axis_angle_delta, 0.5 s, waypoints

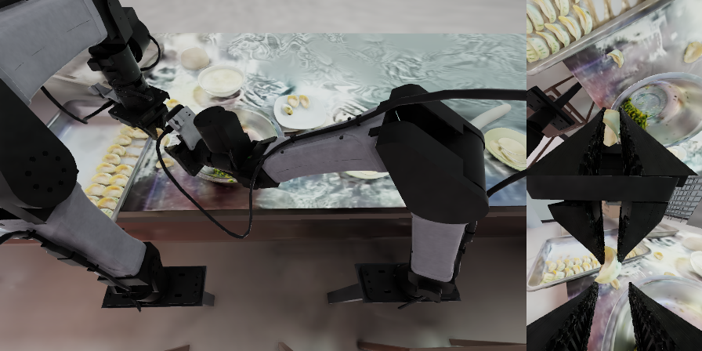R 283 248 150, 46 83 -30, 87 -49 0, 42. L 300 287 170, 0 1 -100, 88 -48 -1, 19. Camera -59 51 541, 54 -2 -84, -2 -100 1

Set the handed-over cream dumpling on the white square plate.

right position: 0.3 1.2 1.3; rotation: 0.67 -0.69 0.28 1.8; gripper: 4.3
left position: -0.1 -0.1 -0.1; rotation: -0.62 0.78 0.00 0.4; gripper: 1.9
